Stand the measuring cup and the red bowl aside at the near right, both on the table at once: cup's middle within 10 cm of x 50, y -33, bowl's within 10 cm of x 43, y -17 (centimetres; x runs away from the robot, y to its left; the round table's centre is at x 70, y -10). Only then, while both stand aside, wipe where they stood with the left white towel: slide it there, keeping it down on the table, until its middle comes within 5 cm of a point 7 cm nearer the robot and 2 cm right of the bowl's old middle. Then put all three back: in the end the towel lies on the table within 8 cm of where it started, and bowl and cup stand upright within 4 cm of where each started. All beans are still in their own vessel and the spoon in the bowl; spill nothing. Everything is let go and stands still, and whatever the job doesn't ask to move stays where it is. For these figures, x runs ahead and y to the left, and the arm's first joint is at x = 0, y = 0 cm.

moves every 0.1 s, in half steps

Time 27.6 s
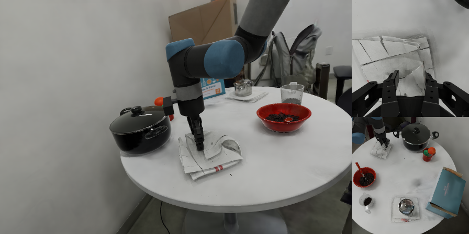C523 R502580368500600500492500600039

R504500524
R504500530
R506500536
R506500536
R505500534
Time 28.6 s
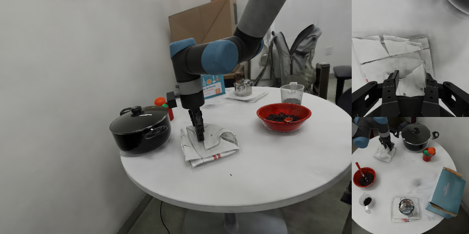C523 R504580381500600500493500600039

R505500534
R505500534
R506500536
R506498536
R506498536
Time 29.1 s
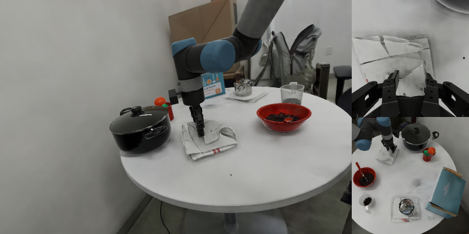C523 R506580389500600500493500600039

R504498530
R503500528
R504500530
R505500534
R506498536
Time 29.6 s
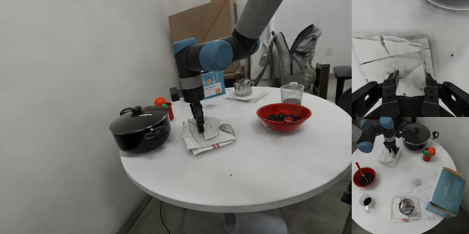C523 R507580396500600500493500600039

R506498536
R506500536
R505500534
R503500528
R504498530
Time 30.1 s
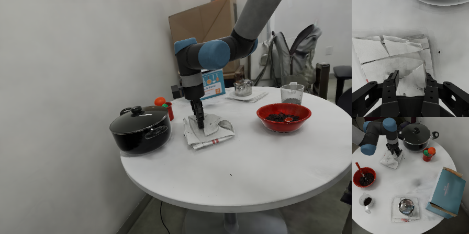C523 R508580402500600500493500600039

R505500532
R506498536
R505500534
R505498534
R507500533
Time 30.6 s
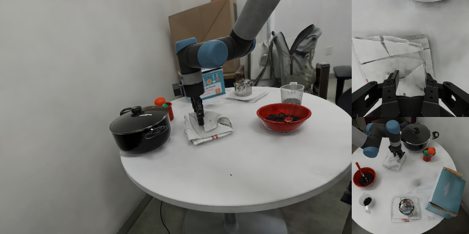C523 R509580410500600500493500600039

R507498533
R506500530
R503500528
R505500526
R504498524
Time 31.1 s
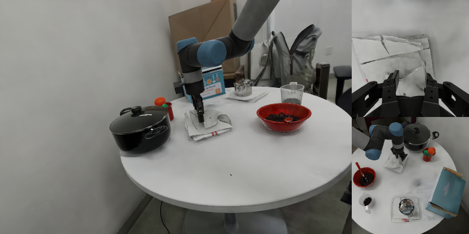C523 R510580416500600500493500600039

R505498521
R503500520
R505500520
R502500518
R503498516
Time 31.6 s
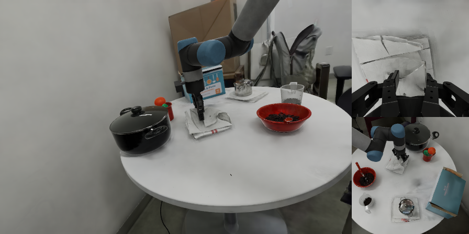C523 R510580420500600500493500600039

R503500514
R504500511
R502500512
R501498510
R501498510
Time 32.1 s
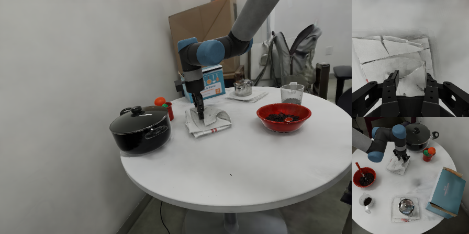C523 R511580422500600500493500600039

R503500509
R503500509
R503500508
R501498508
R501498508
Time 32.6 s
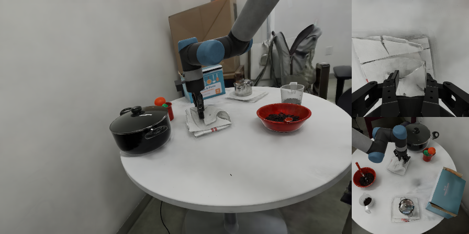C523 R511580423500600500493500600039

R501500508
R503500508
R503500508
R503498508
R503500508
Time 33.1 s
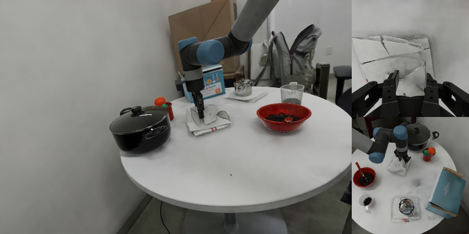C523 R511580424500600500493500600039

R501500508
R503500508
R502498506
hold
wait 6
R498500488
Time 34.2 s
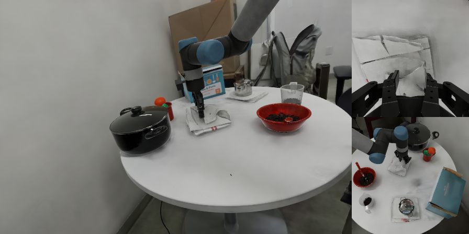C523 R511580425500600500493500600039

R496500476
R493500467
R493496467
R493494467
R493492467
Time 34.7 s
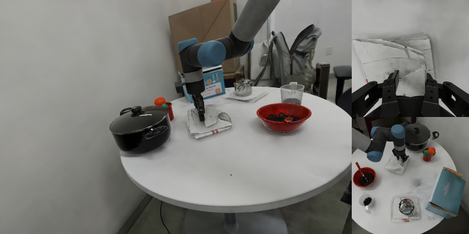C523 R511581418500600499493501600039

R491492467
R492492471
R492494471
R492492471
R491492467
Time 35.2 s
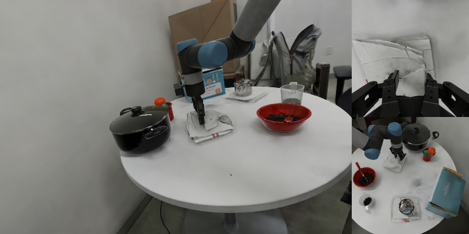C523 R510581412501600499493501600039

R491492467
R490494465
R491492467
R491492467
R492492471
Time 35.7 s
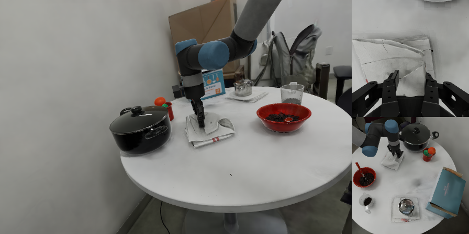C523 R508581404501600499493501600039

R492492469
R492492469
R493492467
R493492467
R493492467
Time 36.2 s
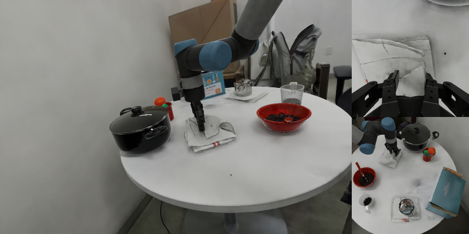C523 R507581397501600499493501600039

R491492467
R491494467
R492492471
R492492471
R492492469
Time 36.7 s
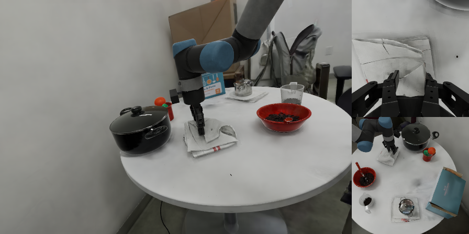C523 R506581391501600499493501600039

R490494465
R492494465
R493492467
R493492467
R491492467
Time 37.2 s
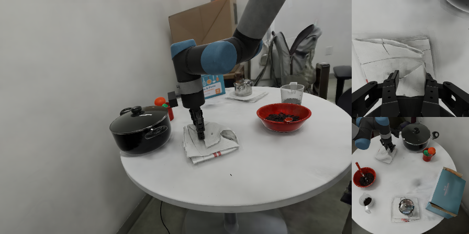C523 R505581383501600499493501600039

R492494471
R492494471
R492494469
R492492465
R492492465
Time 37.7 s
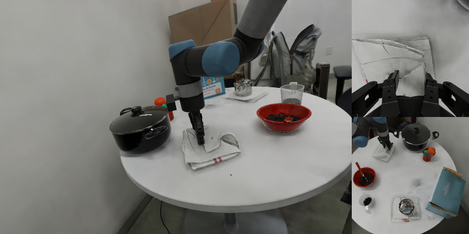C523 R504581376501600499493501600039

R493492467
R491494467
R493494467
R492494471
R494492477
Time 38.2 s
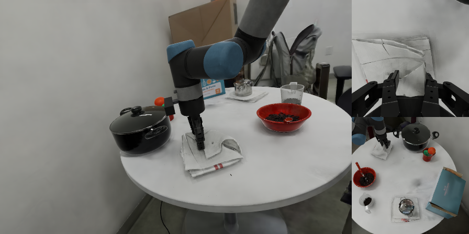C523 R503581369501600499493501600039

R494492483
R496492489
R496494495
R497494499501500502518
R497494499501500502518
